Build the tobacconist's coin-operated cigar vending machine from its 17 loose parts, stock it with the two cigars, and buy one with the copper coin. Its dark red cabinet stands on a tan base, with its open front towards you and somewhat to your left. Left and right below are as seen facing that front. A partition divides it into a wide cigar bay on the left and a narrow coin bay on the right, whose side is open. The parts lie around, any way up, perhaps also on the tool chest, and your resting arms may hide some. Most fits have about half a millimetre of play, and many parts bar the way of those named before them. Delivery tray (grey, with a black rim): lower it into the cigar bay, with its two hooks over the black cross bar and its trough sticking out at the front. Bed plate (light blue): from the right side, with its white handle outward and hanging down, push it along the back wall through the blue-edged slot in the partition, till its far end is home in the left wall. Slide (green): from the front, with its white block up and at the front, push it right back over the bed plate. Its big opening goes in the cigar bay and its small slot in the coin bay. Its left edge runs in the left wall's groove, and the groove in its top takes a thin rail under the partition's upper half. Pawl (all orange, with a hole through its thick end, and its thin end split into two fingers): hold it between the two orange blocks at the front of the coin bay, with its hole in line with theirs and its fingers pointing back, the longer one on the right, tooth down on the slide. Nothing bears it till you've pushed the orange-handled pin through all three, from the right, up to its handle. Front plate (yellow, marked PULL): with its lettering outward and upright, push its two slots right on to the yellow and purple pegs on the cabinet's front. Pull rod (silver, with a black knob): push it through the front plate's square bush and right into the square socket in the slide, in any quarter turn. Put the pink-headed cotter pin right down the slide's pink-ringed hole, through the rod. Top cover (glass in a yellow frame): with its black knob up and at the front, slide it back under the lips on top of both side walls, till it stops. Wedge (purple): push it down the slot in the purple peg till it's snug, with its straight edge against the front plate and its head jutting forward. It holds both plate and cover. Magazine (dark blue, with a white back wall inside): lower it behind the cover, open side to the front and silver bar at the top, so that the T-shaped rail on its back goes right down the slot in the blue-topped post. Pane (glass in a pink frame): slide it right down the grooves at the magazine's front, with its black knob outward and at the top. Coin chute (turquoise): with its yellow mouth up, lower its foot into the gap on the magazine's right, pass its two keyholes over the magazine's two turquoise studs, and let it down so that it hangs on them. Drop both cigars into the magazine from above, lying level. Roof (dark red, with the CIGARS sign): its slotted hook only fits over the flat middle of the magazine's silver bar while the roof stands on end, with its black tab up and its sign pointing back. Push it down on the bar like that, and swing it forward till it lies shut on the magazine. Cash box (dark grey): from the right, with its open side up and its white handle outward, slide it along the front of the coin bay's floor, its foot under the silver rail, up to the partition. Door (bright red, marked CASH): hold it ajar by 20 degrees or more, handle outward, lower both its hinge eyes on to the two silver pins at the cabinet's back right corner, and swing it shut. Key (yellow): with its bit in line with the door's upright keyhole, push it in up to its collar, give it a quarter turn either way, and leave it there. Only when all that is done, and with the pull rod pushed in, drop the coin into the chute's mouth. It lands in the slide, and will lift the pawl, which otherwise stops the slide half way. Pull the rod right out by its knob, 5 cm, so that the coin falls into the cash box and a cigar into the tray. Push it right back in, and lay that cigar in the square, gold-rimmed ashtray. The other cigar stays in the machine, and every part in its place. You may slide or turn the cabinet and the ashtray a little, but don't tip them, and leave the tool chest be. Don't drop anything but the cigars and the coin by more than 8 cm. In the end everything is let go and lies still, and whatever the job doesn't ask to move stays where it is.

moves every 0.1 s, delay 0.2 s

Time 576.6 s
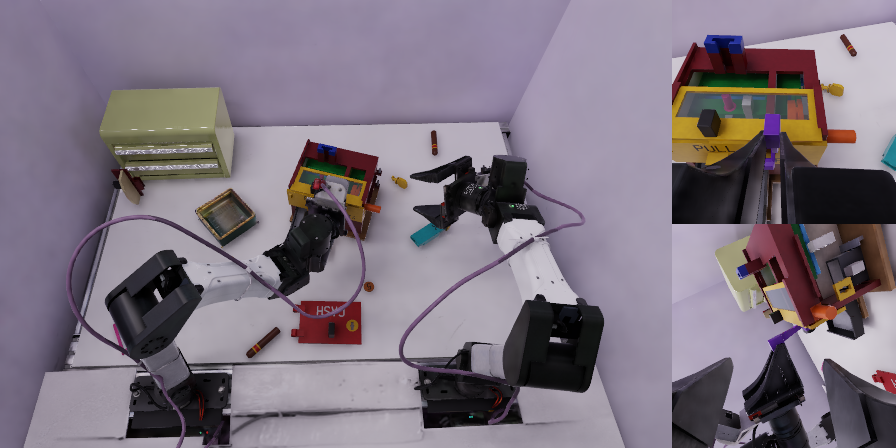C560 R552684379440548564518586453075 L511689380530508595596498471011

L492506500
L493508500
L494509500
L494510499
L495513499
L494514499498499502490
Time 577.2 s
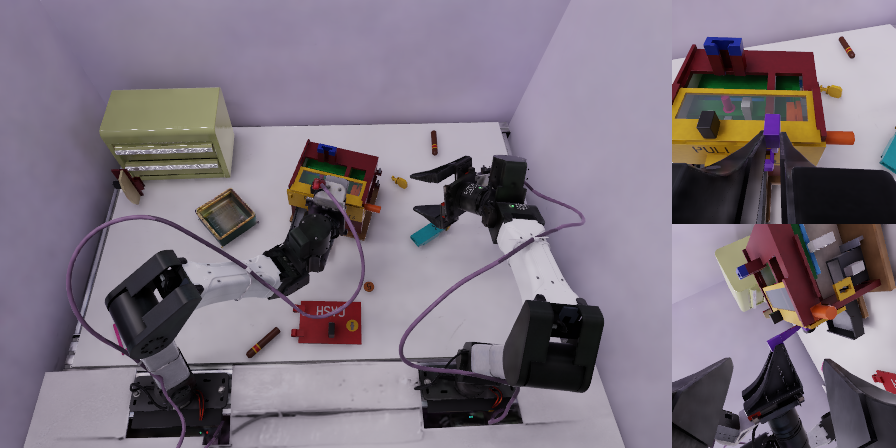C560 R552684379440548564518586453075 L511688380530507595595497470011

L494514499498499502490
L494513499498499503490
L494513499498499503490
L494513499498499503490
L494512499498499502490
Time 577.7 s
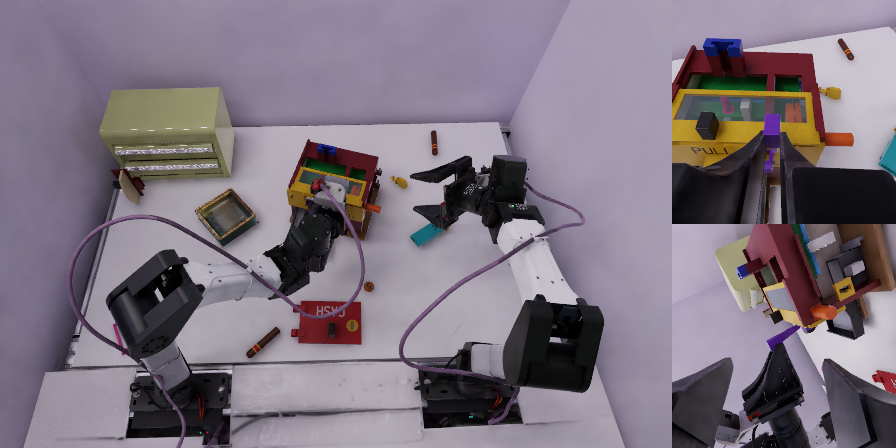C560 R552684379440548564518586453075 L511689381530507595595497470011

L496508499
L497506500
L497506500
L497506500
L497506500
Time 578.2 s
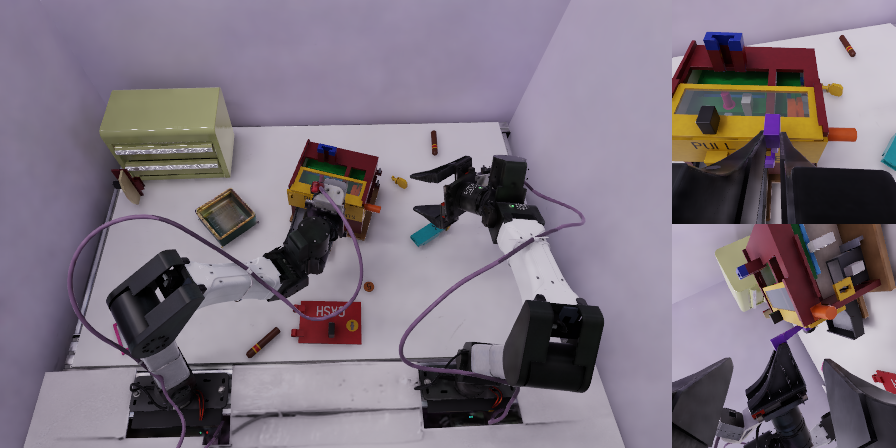C560 R552684379440548564518586453075 L511690380530507595595497470011

L498506500
L498506500
L498506500
L498506500
L498505500
L498506500
L497504501
L496502501
L495500501
L495498501
L495500501
L495501501499500503490
L494501502499500503490
L493501502499500503490
L492501502499500503490
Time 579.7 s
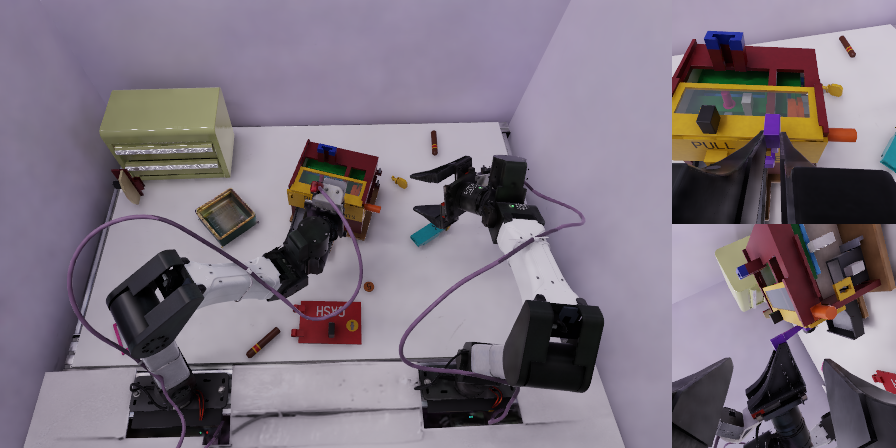C560 R552684379440548564518586453075 L511690380529507595596496471011

L490501503499500503490
L491501502499500503490
L491502502499499503490
L496501500499500503490
L499501499499500503490
L501501498499500503490
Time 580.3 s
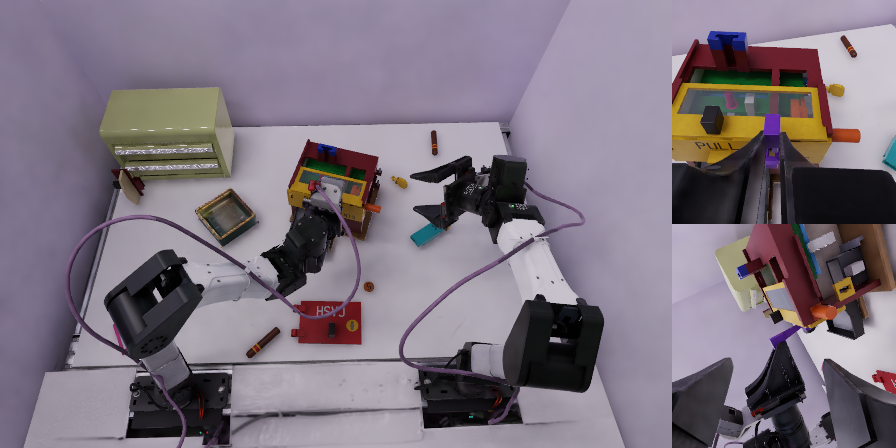C560 R552684379440548564518586453075 L510690381530507595596496471011

L502501498499500503490
L504501497499500503490
L506501497499500503490
L505501497499500503490
L504501498499500503490
L502502499
L501503500
L500503500
L501504499
L501505499
L500505499
L500505499
L500505499
L500505499
L500505499
L500505499
L500505499
L500505499
L500505499
L500505499
L500505499
L500505499
L500505499
L500504499
L500504499
L500503500
L500503500
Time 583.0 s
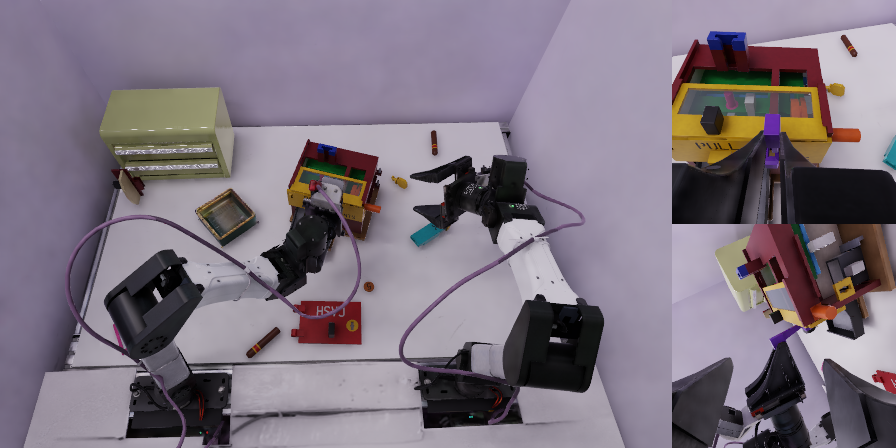C560 R552684379440548564518586453075 L510690381530508595595497470011

L500503500
L500503500
L500503500
L500503500
L500503500
L500503500
L500503500
L500501500
L500498500
L500496500500500500490
L500494500
L500491499499500501490
L500487498498499503490
L500488498498499502490
L499488498
L497488499
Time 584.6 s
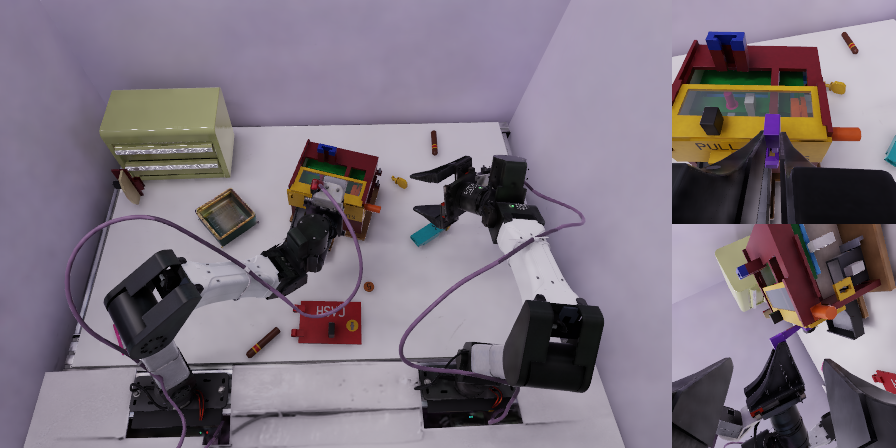C560 R552684379440548564518586453075 L510690381530509595595499470011

L497488499
L497488498
L497488499
L498489500502499498490
L500485500503499496490
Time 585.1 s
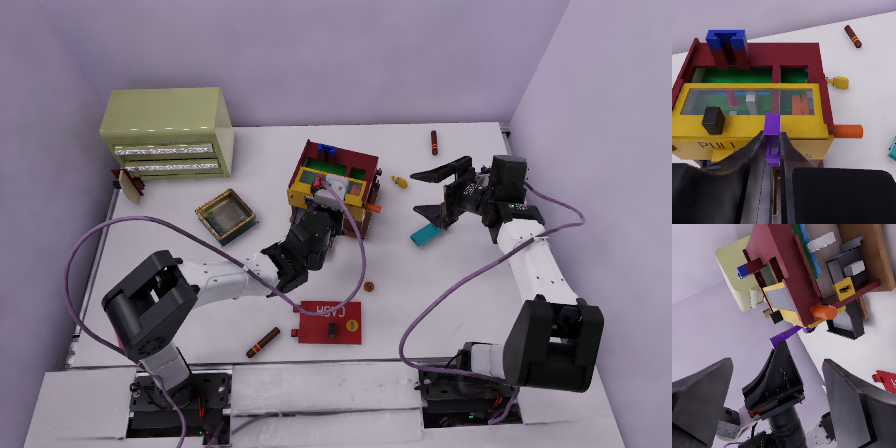C560 R552684379440548564518586453075 L510691380529513595596502471011

L500486501503499496490
L500486501503499496490
L500486501503499496490
L500487501503499496490
L500487501503499497490
L500488501503499497490
L500488501503499497490
L500489501502499497490
L502491502502500496490
L506491502503502495490
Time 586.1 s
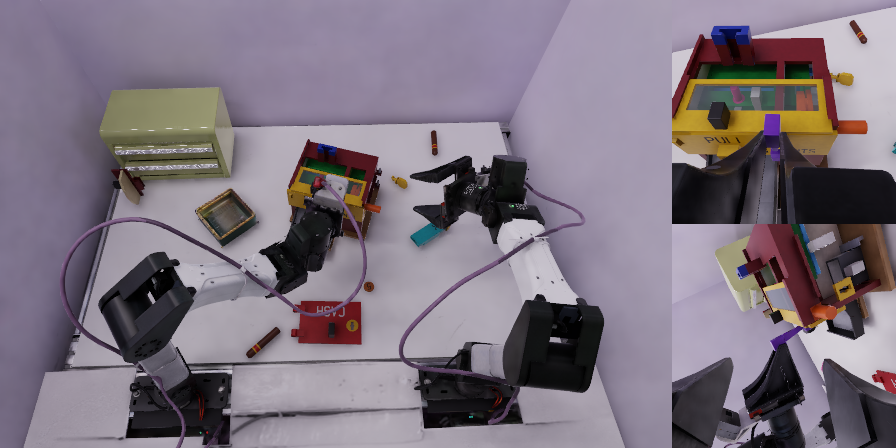C560 R552684379440548564518586453075 L508690380526514596596503473011

L507491502503503495490
L507491502503503495490
L507492502502503496490
L507495501501503497490
L506497500501502498490
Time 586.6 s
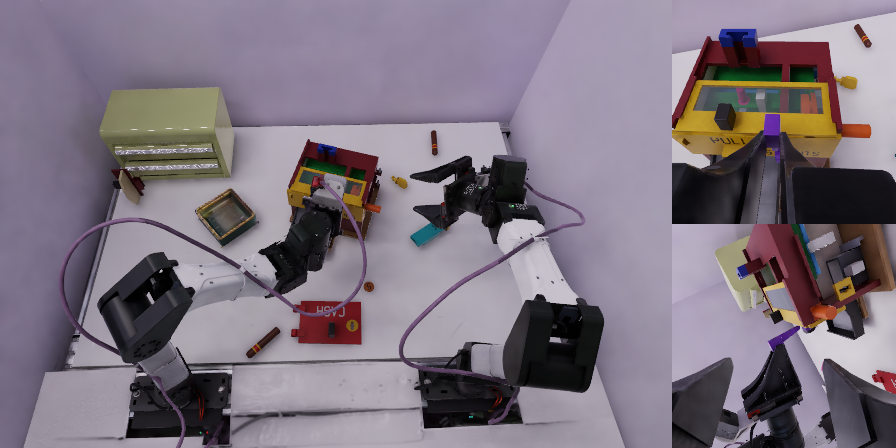C560 R552684379440548564518586453075 L508689380526512596597502474011

L504498500
L503499500
hold
L501502501
L500503501
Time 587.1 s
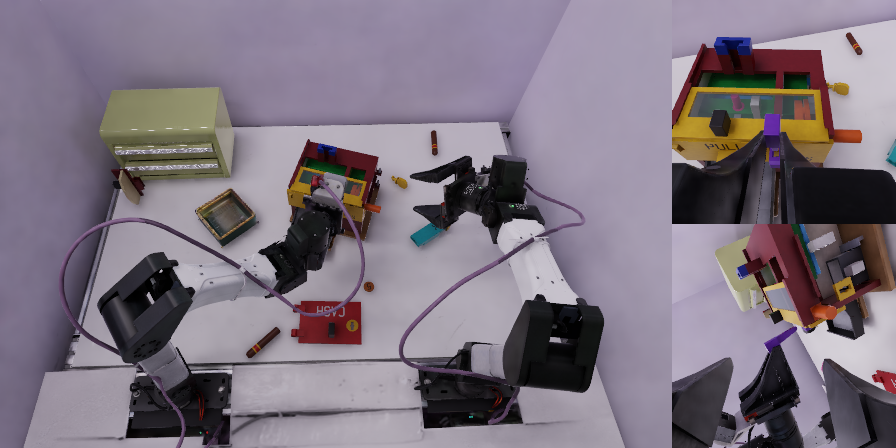C560 R552684379440548564518586453075 L509687380528510596596499472011

L500502501
L501503500
L501503500
L500503500
L499503501
L500503501
L499504501498500501490
L498504502
L497504502497500500490
L497505502497500500490
L496505502497500500490
L496504502
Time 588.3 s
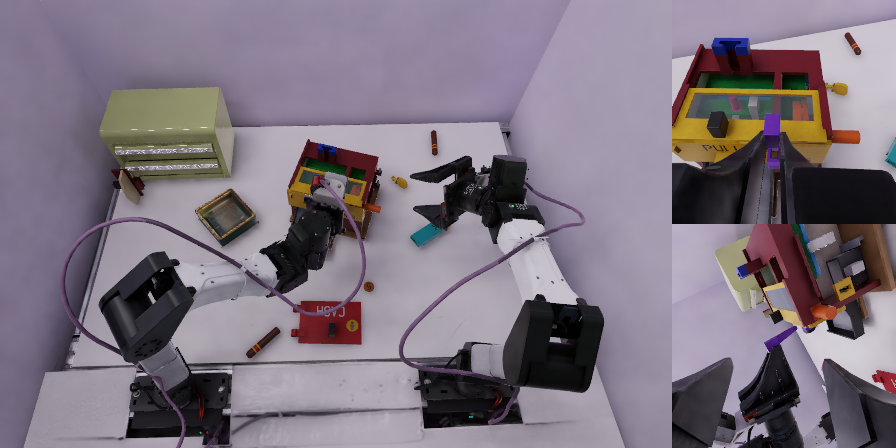C560 R552684379440548564518586453075 L510688380528510595596499472011

L495504502
L495503502
L495503502
L495502502
L497501501
